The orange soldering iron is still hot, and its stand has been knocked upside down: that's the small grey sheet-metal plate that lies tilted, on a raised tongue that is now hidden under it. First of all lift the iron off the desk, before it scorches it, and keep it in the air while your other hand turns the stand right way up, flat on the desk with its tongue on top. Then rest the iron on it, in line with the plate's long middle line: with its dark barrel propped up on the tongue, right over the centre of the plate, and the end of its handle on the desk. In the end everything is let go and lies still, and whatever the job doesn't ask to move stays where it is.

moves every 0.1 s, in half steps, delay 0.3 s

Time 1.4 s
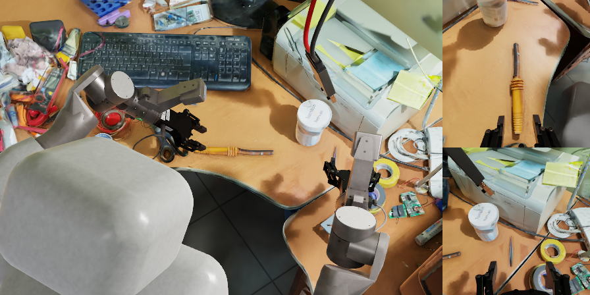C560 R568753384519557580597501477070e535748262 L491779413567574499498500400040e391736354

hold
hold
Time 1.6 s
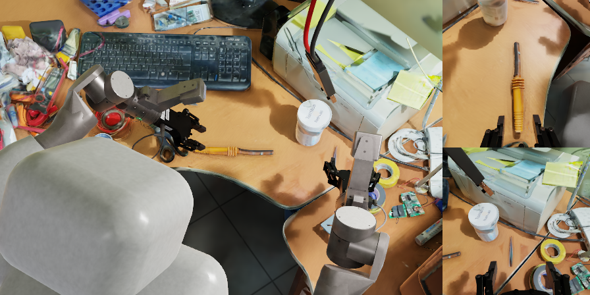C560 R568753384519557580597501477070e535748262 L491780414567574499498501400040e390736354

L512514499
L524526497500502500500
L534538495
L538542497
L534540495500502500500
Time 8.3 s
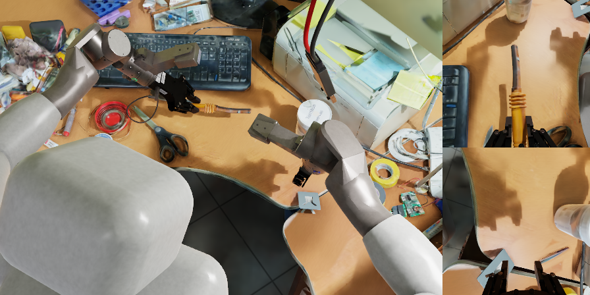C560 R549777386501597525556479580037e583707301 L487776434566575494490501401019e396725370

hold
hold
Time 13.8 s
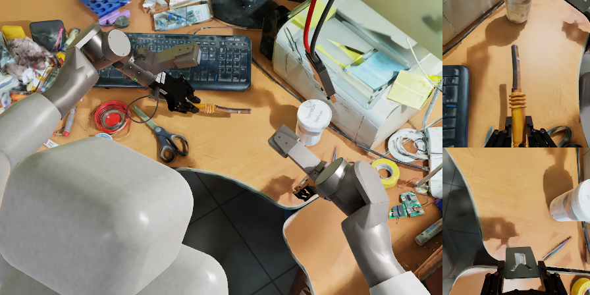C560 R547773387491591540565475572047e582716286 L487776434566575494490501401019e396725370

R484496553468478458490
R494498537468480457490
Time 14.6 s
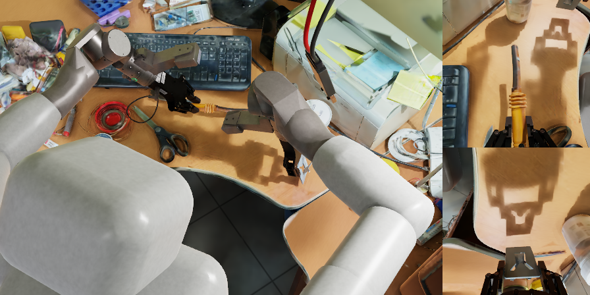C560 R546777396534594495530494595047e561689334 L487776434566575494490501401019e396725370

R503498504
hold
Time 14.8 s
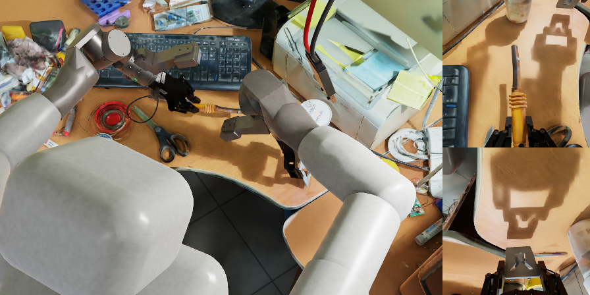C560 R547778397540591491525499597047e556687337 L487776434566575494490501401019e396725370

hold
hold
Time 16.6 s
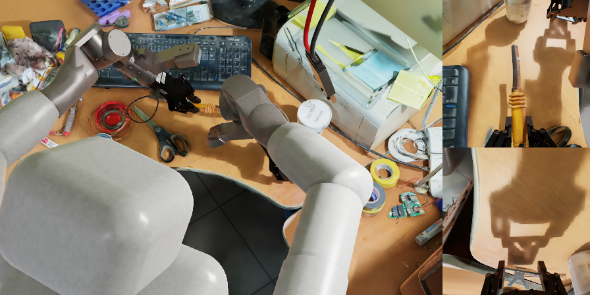C560 R540789399541591491524499597046e542691342 L488776434567574494490500400019e394722372

R502504501500500500516
R501502498500500500511
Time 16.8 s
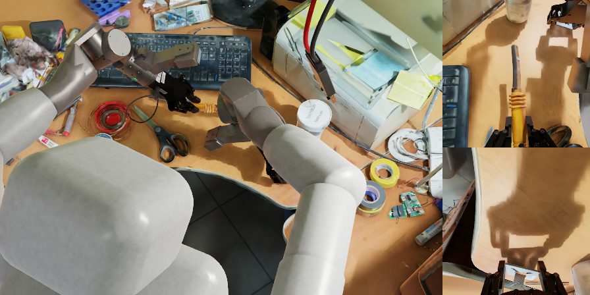C560 R539791399541591490524499597046e541691342 L487776434566575494490501401019e394721372

hold
hold
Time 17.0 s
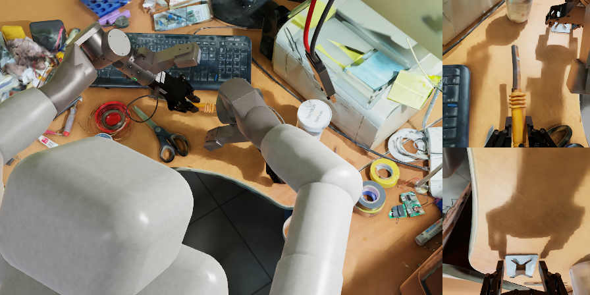C560 R539791400541591491524499597059e540691342 L487776434566575494490501401019e393721372

hold
hold
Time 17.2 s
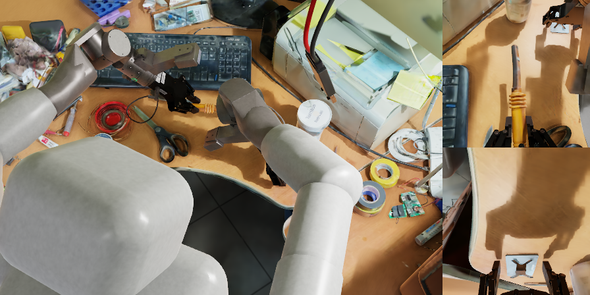C560 R538791399541591491523499597061e540691342 L487776434566575494490500401019e393721372

R502478496
R503456495
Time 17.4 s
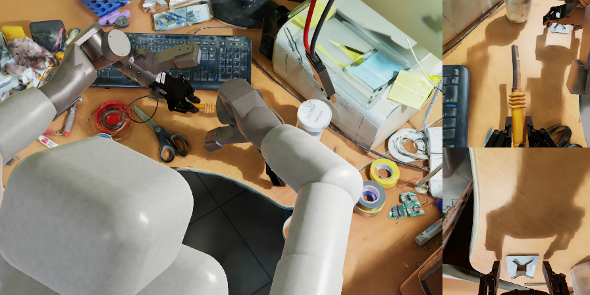C560 R539792399541591491523499597061e540691342 L487776434566575494490501401019e393720372

R508430484502502505500 L515500485499502497490
R513420471502504510500 L532500469498504495490
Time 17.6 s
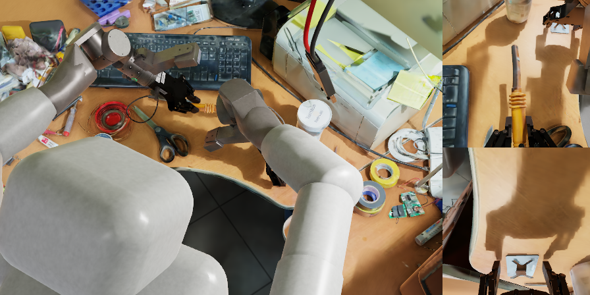C560 R539791399542590491524499597061e541690342 L487776434566575494490501401019e393720372

R524418445504506513500 L549504449498508495490e504504497
R529422427505506516500e604412443 L561504439499510493490e508508497
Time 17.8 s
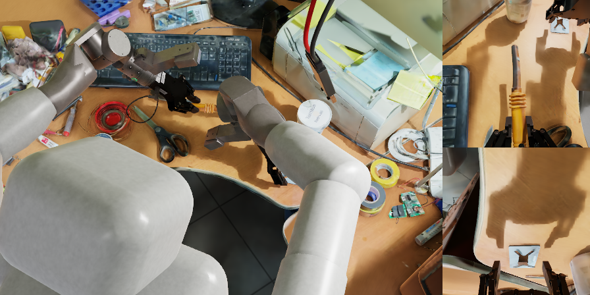C560 R539785397540591491524499597061e546685341 L488776433567574494490501401019e393721372

R534436412507506517500e605420428 L571508429499512493490
R543446408506506514500 L580508420496512491490
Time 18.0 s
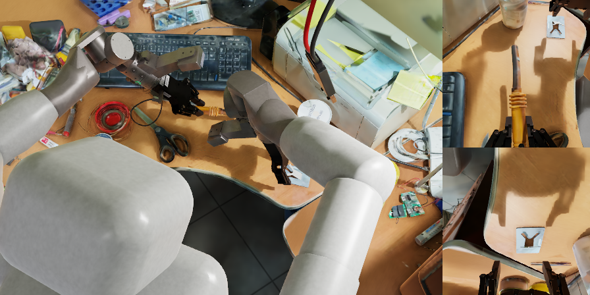C560 R541777392536593491527499596061e555678338 L493776429569572492488501401019e394721372

R538464405503504513500 L583514414496512491490
R529474414503504511500 L582518421497512492490
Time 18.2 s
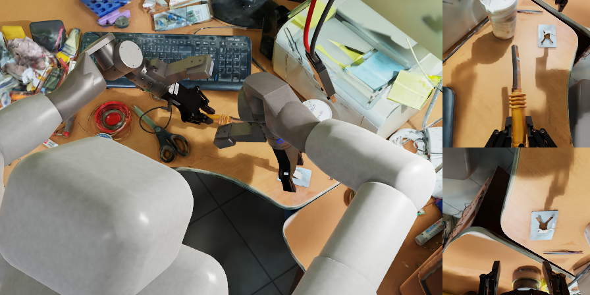C560 R544770383530595492529499596061e566671331 L499776423570571490484502401019e395723371

R517484428503502508500 L569526432497510494490
R513492439 L560528445498508495490
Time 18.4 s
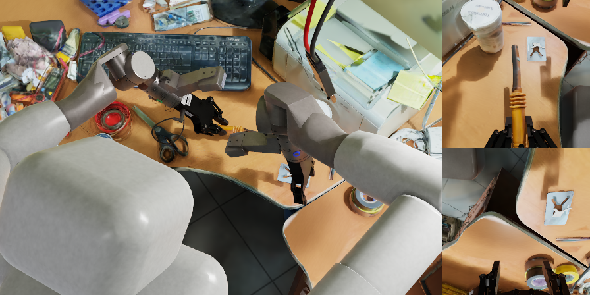C560 R549767373525596492531500595061e575667322 L508777415572568486480501402019e398725370

R509496466e513482475 L541534465
R504498488e499480493 L528534476498504499490
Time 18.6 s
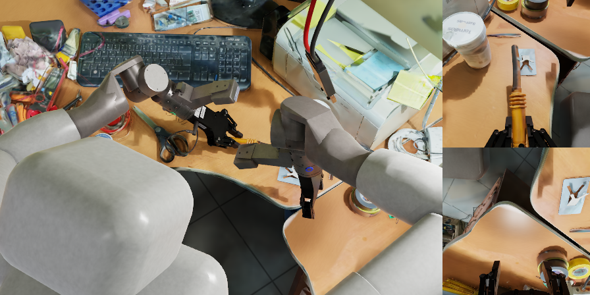C560 R551765366522597493532500595061e581666315 L516779408573566483476501403019e402728369

R503496504 L513522489
L502510496
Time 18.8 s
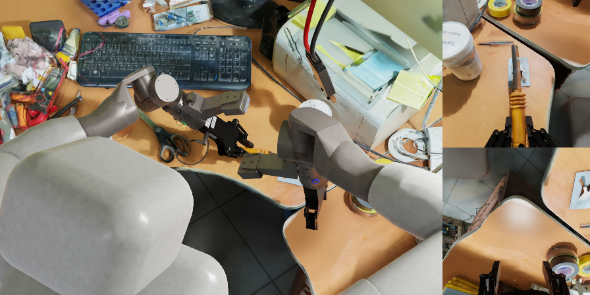C560 R551765361521597493532500595061e583664312 L520782404574565482475501403019e405729368

hold
hold
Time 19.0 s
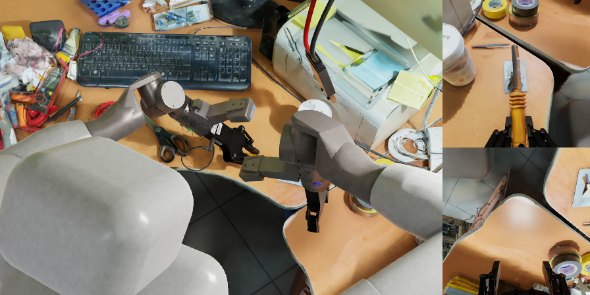C560 R552765361522597493532500595061e583663312 L522784403574565480474501404019e406730368

L507508499
L515514501
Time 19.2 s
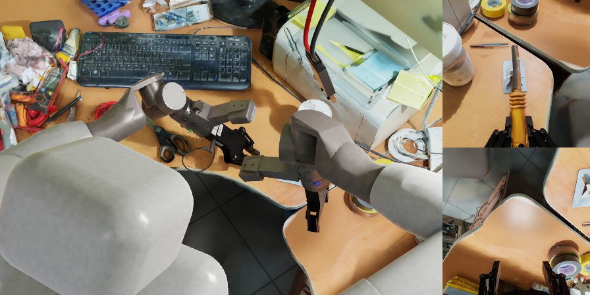C560 R552765362522597493532500595061e582663312 L522784403574565480474501404019e407730368

L515518501500502500490
L509520500
L503520499
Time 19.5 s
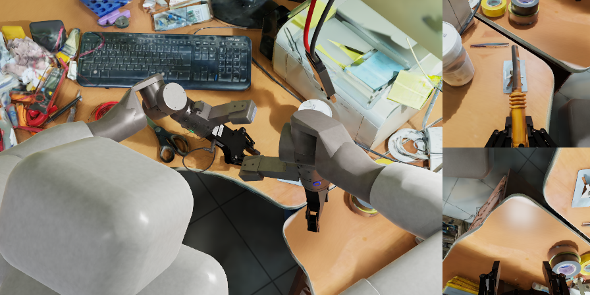C560 R552765362522597493532500595061e582663312 L523785403574565480474501404019e408730368

L501518498
L501516498
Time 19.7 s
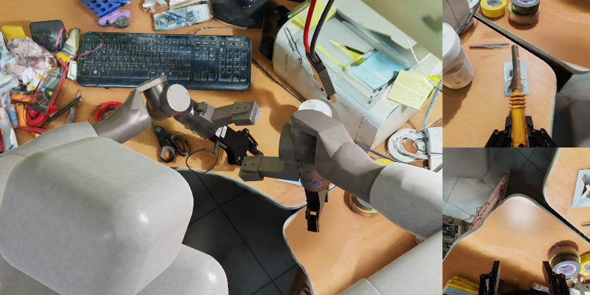C560 R552765362522597493532500595061e582663312 L524787403574565480473501404019e410731368

L501516498
L501512498
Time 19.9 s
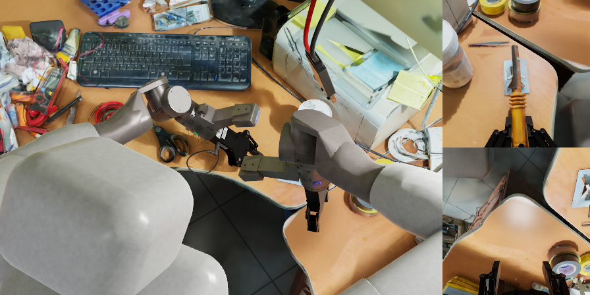C560 R552765362522597493532500595061e582663312 L524789403574565480473501404019e410731367

L499510497
L499506497500502500516
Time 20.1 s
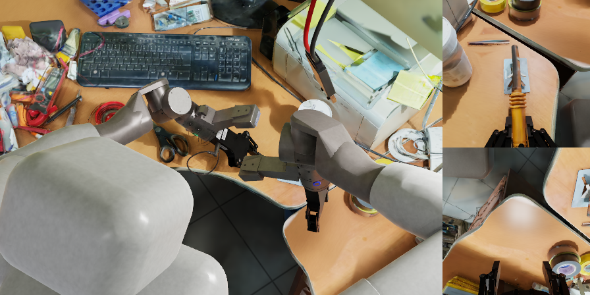C560 R552765362522597493532500595061e582663312 L524790403574565480473501404019e411731367

L499504497500502500516
L501504498500500500512
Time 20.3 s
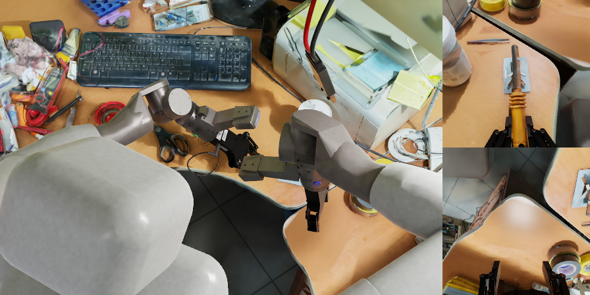C560 R552765362522597493532500595061e582663312 L524791403574565480473501404019e411731367

hold
hold
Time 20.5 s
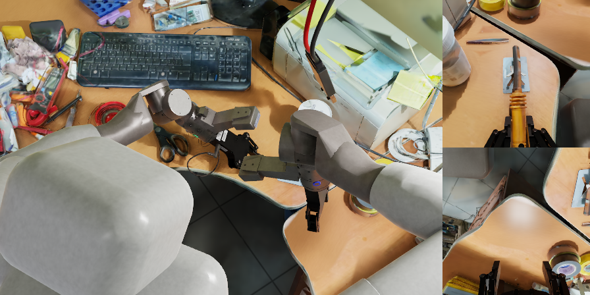C560 R552765362522597493532500595061e582663312 L524791403574564479472501404032e411731367

hold
hold
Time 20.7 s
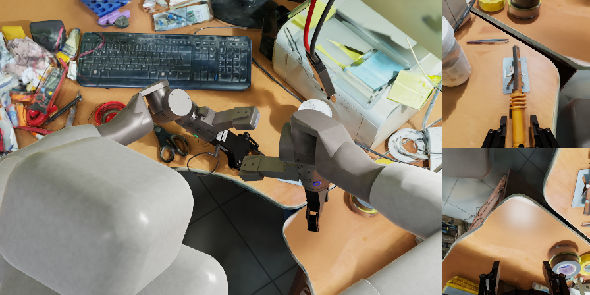C560 R552765362522597493532500595061e582663312 L525791403574564480472501404033e411731367

L492478503499500502522
L485456503499500502522
L477430510501500498513
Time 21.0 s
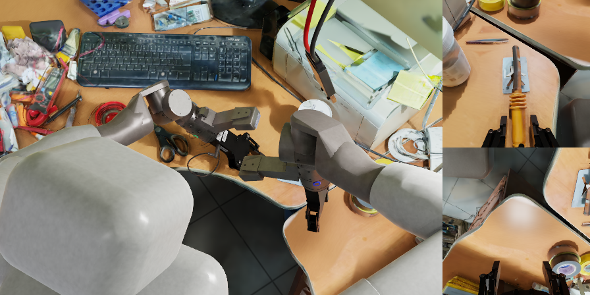C560 R552765362522597493532500595061e582663312 L524791403574564480472501404033e411731367

L469420513
L465426516
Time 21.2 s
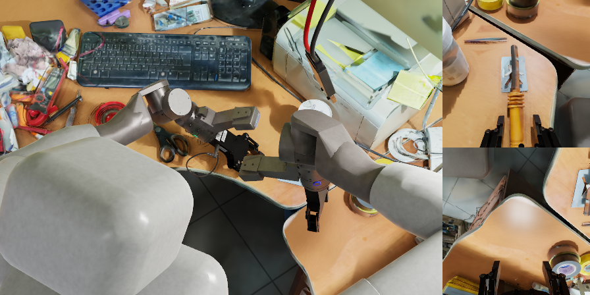C560 R552765362522597493532500595061e582663312 L523788403573565479472500404053e409730368

L468436515
L480462508
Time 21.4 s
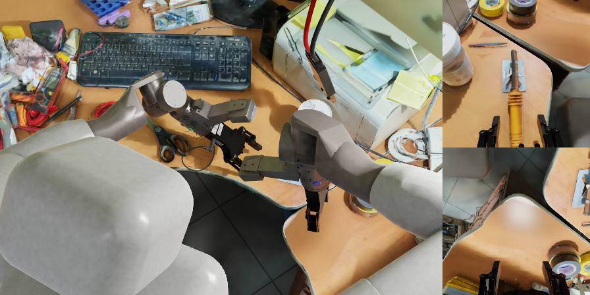C560 R552765362522597493532500595061e582663312 L520780403573565479472500404054e405729369

L493484505
hold
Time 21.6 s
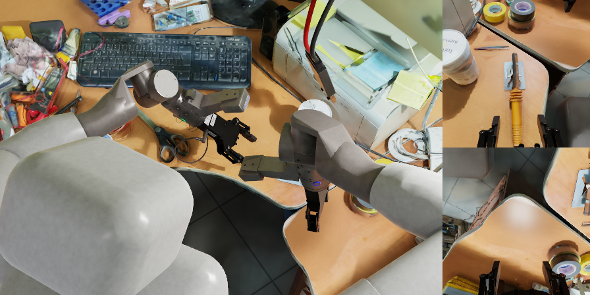C560 R552765362522597493532500595061e582663312 L516774405573565479472500404054e402727369

hold
hold
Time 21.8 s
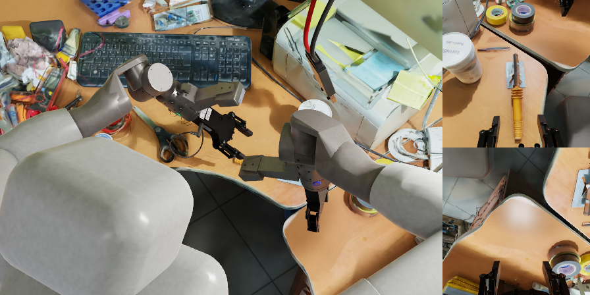C560 R552765362522597493532500595061e582663312 L516772405573565479472501404054e401727370

hold
hold
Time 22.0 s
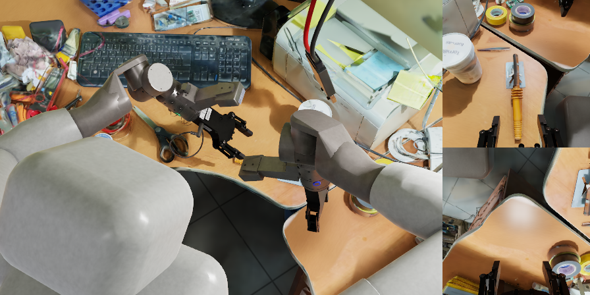C560 R552765362522597493532500595061e582663312 L516772405573565479472501404054e400727370

hold
hold
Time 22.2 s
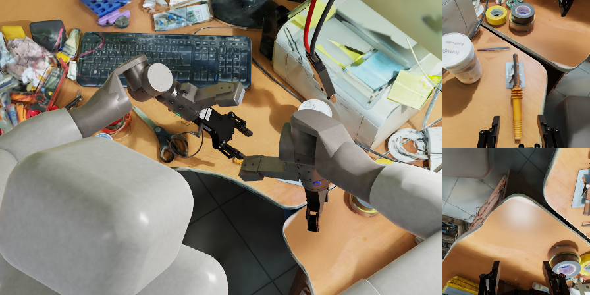C560 R552765362522597493532500595061e582663312 L515772405573565479472501404054e400727370

hold
hold
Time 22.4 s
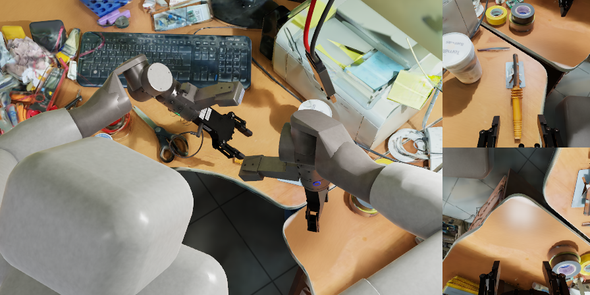C560 R552765362522597493532500595061e582663312 L515772405573565479472501404054e400726370

hold
hold
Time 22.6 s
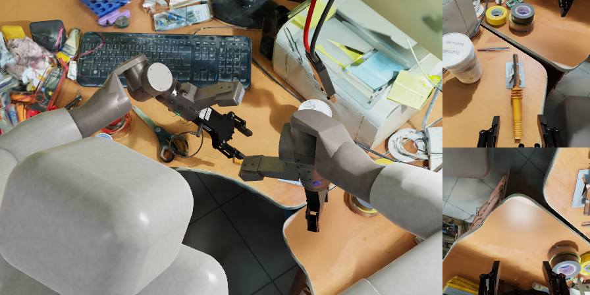C560 R552765362522597493532500595061e582663312 L515772405573565479472501404054e400726370

hold
hold
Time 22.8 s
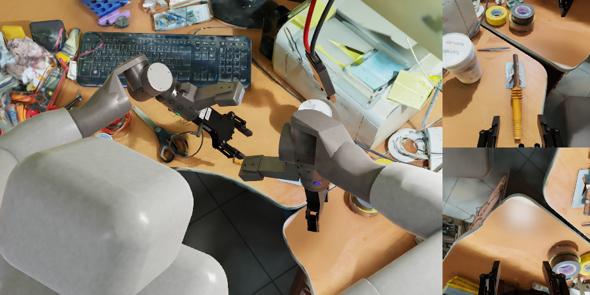C560 R552765362522597493532500595061e582663312 L515772405573565479472501404054e400726370

done
